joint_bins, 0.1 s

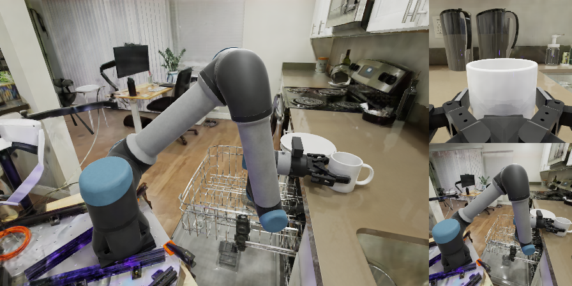R joints -211 -39 114 -255 -111 0, 593 -296 51, 62 -78 0, -78 -62 0, 85. Camera -33 -489 405, 53 72 -44, 81 -59 0

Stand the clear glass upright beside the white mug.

130 126 134 125 126 128 255
